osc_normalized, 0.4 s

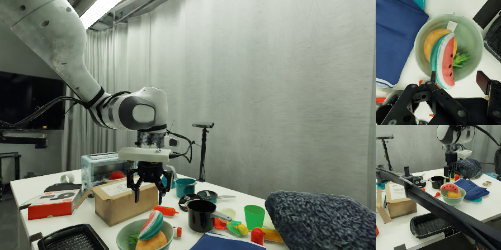R 515 71 174, -4 2 -100, -62 79 4, 70. Camera 192 -406 429, 72 69 -3, 69 -72 1

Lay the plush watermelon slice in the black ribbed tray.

[0.024, -0.030, -0.065, -0.010, -0.015, 0.060, -0.59]
